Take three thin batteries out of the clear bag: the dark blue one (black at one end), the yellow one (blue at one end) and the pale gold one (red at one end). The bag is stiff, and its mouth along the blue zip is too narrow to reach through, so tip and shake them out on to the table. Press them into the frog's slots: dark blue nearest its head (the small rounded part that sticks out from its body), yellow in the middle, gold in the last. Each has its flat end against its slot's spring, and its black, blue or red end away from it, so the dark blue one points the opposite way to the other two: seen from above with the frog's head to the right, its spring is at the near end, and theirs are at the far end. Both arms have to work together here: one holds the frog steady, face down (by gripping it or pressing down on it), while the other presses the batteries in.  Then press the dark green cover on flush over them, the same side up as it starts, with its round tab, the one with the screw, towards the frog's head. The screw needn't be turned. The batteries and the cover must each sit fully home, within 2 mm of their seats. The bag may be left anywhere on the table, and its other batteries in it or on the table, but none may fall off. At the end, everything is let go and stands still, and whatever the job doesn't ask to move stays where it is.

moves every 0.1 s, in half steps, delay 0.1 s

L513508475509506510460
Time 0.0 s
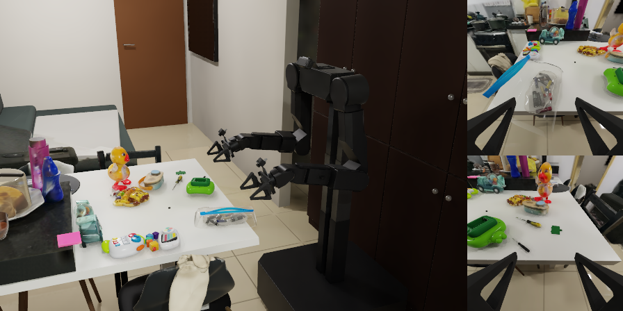C520 R472688751412537469466499594099e582683802 L511684640412534467466501594099e628683670

L521514446517512521460
L530526434506504507460
L535540427507502503481
L527530438516510517500
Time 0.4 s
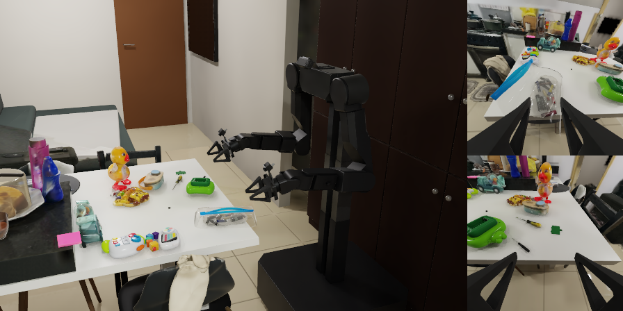C520 R472688751412537469466499594099e582683802 L513683634405523477474487596047e633681664

L524532443508504506500
L531540429506500501500
L523528450512508509500
L526532441512506508500
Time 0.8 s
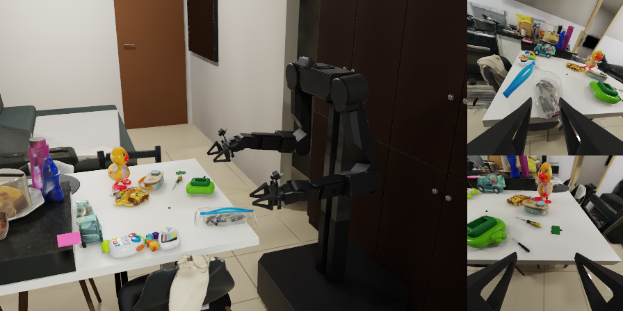C520 R472688751412537469466499594099e582683802 L516685628402513487484475596045e637678658

L521528448
L514524464504500501500
L510514473505504505500
L513518460504502501500
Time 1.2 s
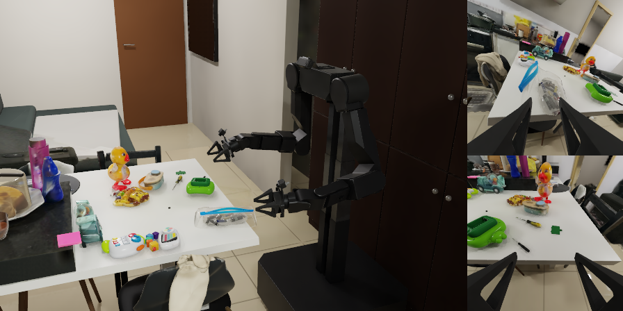C520 R472688751412537469466499594099e582683802 L519687622401508491489469594045e639676654

L512514460504500501500
L509512467502500502500
L508510472503500503500
L505508468503500503500
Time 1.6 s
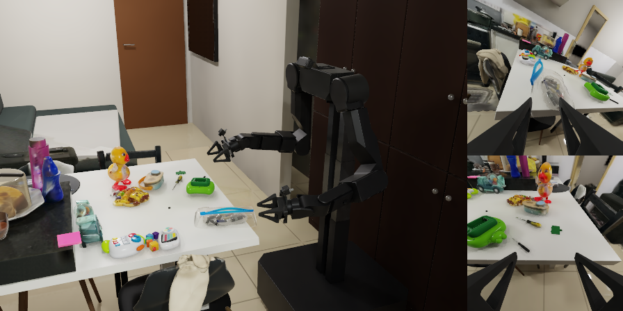C520 R472688751412537469466499594099e582683802 L522690619400505495493464593045e640674650

L505506468503500503500
L502504471
L501504477
L498500484
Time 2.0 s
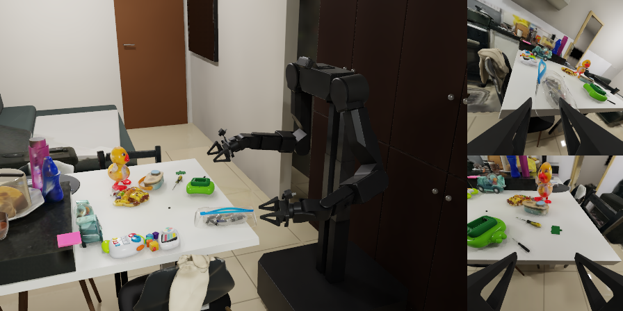C520 R472688751412537469466499594099e582683802 L523692616400503496495462592045e639674648

L498496484
L499496486
L498496484
L497498488
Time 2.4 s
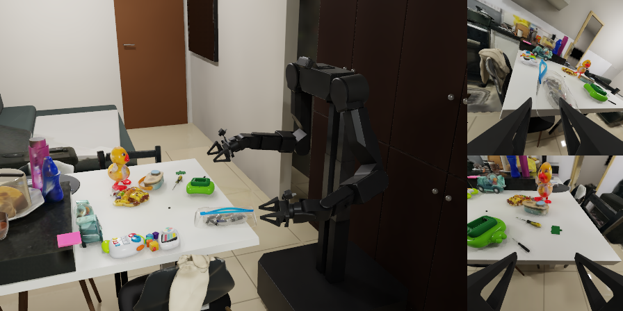C520 R472688751412537469466499594099e582683802 L523692616400503496495462592045e639673648

L498500492
hold
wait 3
L483502498
L465502498
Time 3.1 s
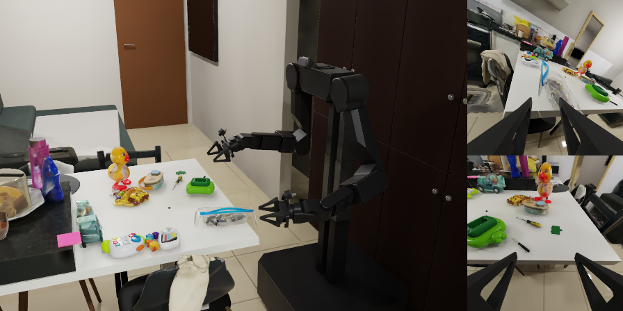C520 R472688751412537469466499594099e582683802 L523691614400503495494462592045e638673647

L467498501
L469502509
L472512512
L470516511
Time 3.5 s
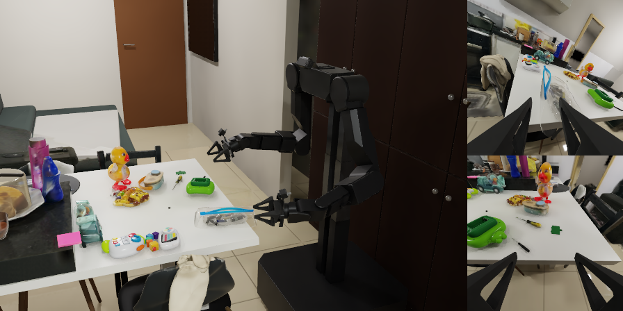C520 R472688751412537469466499594099e582683802 L517690612400502494494463593045e634674645

L476506510
L480506513
L483514516
L479512517
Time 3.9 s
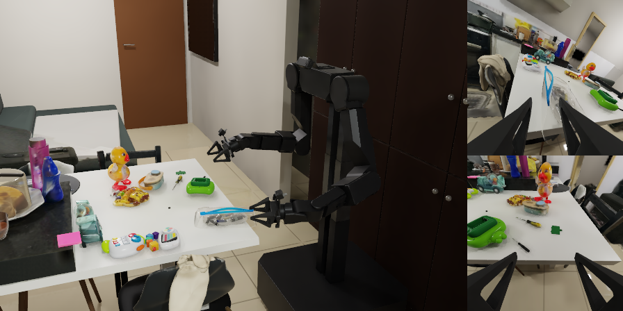C520 R472688751412537469466499594099e582683802 L514690611400502494494463593045e631674644

L477508517
L478508519
L478512519
L482512520
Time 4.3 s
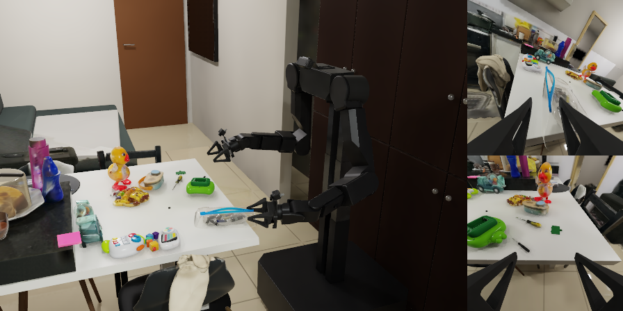C520 R472688751412537469466499594099e582683802 L511690610400502494494464593045e628674643

L488510521
L492510520
L493510522
L493510522
L493510522
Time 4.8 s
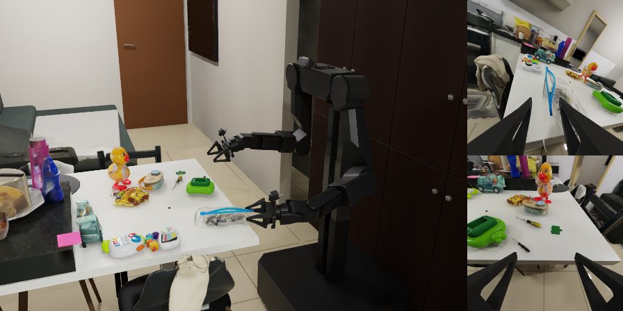C520 R472688751412537469466499594099e582683802 L510690610400503494494463593045e627674643

L494508518
L497504507
hold
L500500502500500498460
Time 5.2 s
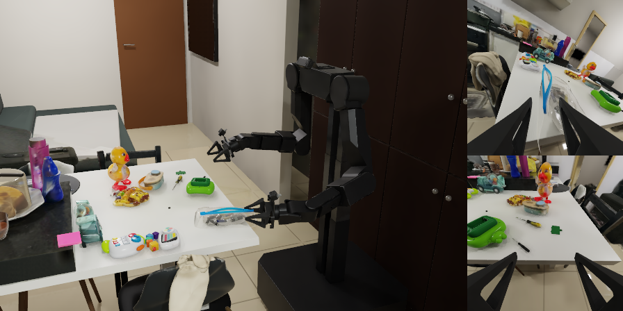C520 R472688751412537469466499594099e582683802 L510691612400503495494462592045e626675644

L500500502500500498460
L500498502500500500470
L500500502500500500486
L500500502500500500486
